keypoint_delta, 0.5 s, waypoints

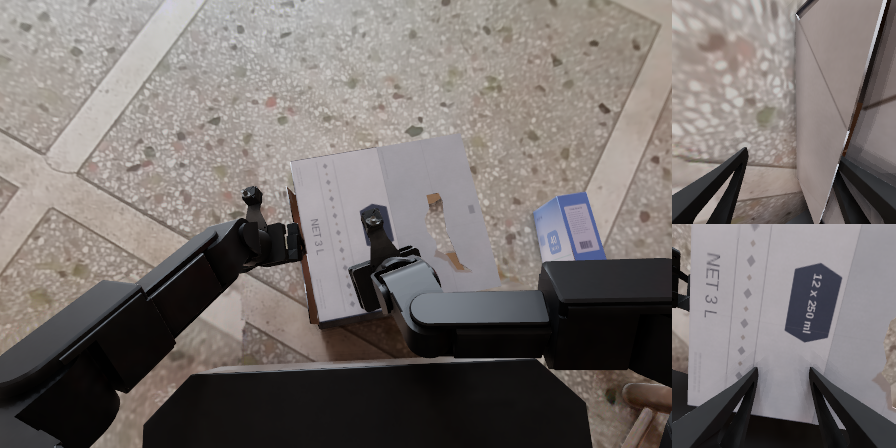R 96 779 111, -11 96 26, 94 1 35, 57. L -68 899 163, 42 91 5, 90 -42 13, 84. Camera 950, 3 97 24, 100 -4 0

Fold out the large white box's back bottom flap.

R499504497507501499499500495 L486494503443550492425492491
